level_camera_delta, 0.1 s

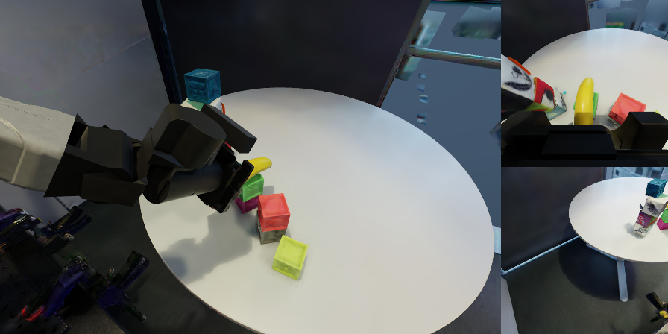R -44 340 288, 48 57 67, 72 17 -67, 49. Camera 458, 1 70 72, 100 -1 0

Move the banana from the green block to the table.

R502500504500502499502
